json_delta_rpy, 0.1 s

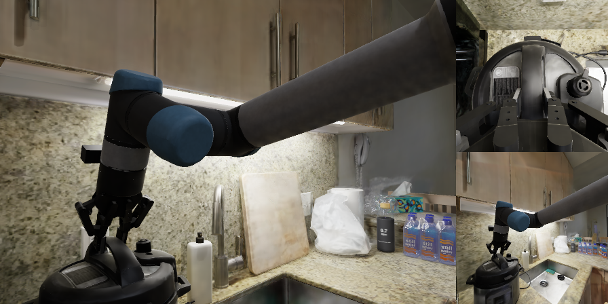R 566 166 288, 39 -1 -92, -1 -100 1, 26. Camera 25 386 436, 72 -69 2, -69 -73 0

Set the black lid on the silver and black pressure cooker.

{"arm": {"position": {"x": 0.0, "y": -0.1, "z": -0.4}, "grip": 0.00}}
